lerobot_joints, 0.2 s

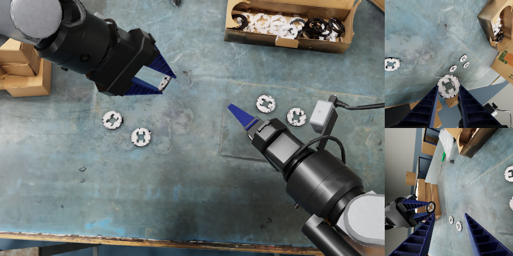R joints 93 -135 -87 -145 6 38 85, 401 -54 134, 73 56 -39, -12 -45 -88, 53. L joints 81 154 94 -75 143 64 33, 454 78 135, 3 -63 -78, 59 -62 53, 37. Camera 152 19 862, 29 1 -96, 5 -100 1
{"right_j1.pos": 93.4, "right_j2.pos": -134.8, "right_j3.pos": -86.6, "right_j4.pos": -145.3, "right_j5.pos": 5.8, "right_j6.pos": 38.3, "right_j7.pos": 84.5, "right_grip.pos": 52, "left_j1.pos": 80.5, "left_j2.pos": 153.6, "left_j3.pos": 93.5, "left_j4.pos": -75.5, "left_j5.pos": 143.0, "left_j6.pos": 64.1, "left_j7.pos": 32.8, "left_grip.pos": 35}

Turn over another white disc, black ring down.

{"right_j1.pos": 77.4, "right_j2.pos": -129.1, "right_j3.pos": -77.6, "right_j4.pos": -146.4, "right_j5.pos": -19.9, "right_j6.pos": 33.8, "right_j7.pos": 63.7, "right_grip.pos": 52, "left_j1.pos": 74.4, "left_j2.pos": 152.5, "left_j3.pos": 88.7, "left_j4.pos": -83.9, "left_j5.pos": 131.3, "left_j6.pos": 60.2, "left_j7.pos": 27.6, "left_grip.pos": 0}
